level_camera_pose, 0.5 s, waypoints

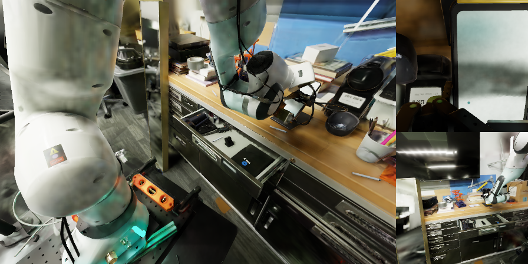R 391 331 581, 70 57 43, -52 -2 86, 80. Camera 429, -2 65 76, 100 3 0
R598583395570557543448498586080

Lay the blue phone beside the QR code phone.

R592572395566563541454490588060
